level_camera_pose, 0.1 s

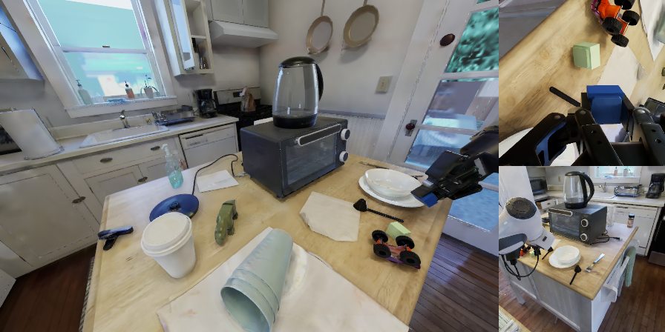R 388 258 287, -69 73 -2, -73 -69 -2, 32. Camera 351, -3 47 88, 100 7 0
R597564322431573498427431498032

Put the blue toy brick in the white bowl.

R600563328448585506416447510000
